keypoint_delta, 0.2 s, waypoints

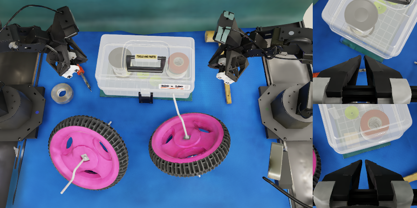R 160 631 368, -55 81 19, 33 -1 95, 4. L -224 631 390, 52 82 24, 42 0 -91, 4. Camera 805, -1 93 35, 100 1 0

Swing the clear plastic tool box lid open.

R500502500 L500502500498499503502499495
